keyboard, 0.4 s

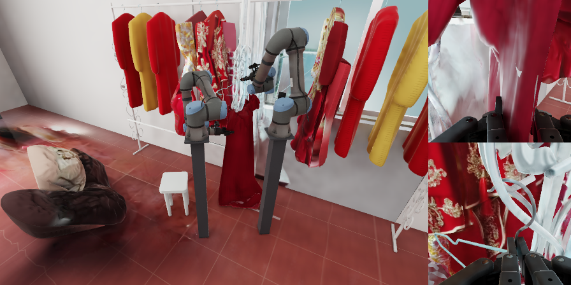R 229 491 1834, -63 35 69, 74 0 68, 5. L 152 933 1720, 99 8 13, 13 0 -99, 25. Camera 1756, -1 52 85, 100 2 0

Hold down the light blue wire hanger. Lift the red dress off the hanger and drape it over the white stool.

R> x5 L> a2 r12 s12 k7 q1 x25
